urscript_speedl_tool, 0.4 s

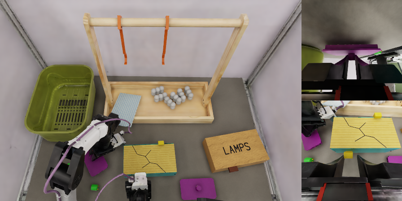R -42 961 161, -3 43 90, 100 0 4, 45. L -261 1005 280, -27 94 -21, 53 -4 -85, 22. Camera 1050, 1 86 50, 100 -1 0

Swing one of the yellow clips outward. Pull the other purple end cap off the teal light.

speedl(in_tool([0.000, 0.002, -0.036, 0.00, 0.00, 0.00]), a=5) # right
rq_move(120) # right
speedl(in_tool([0.007, 0.002, 0.018, -0.02, -0.01, 0.02]), a=5) # left
rq_move(254) # left
